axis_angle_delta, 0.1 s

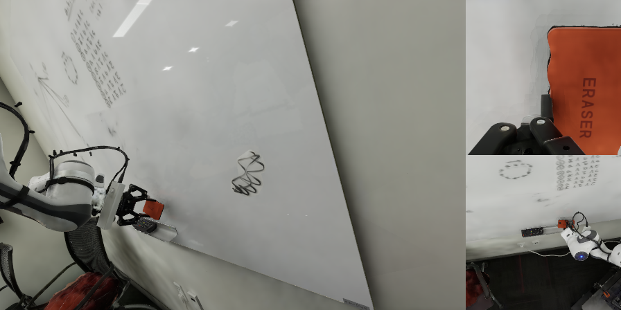R 669 16 352, 64 -40 -65, -44 50 -75, 54. Camera -10 -501 614, 95 22 -23, 13 -93 -34

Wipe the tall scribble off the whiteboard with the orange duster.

position: 2.9 3.0 -3.5; rotation: 0.15 0.87 0.47 6.5; gripper: 3.5
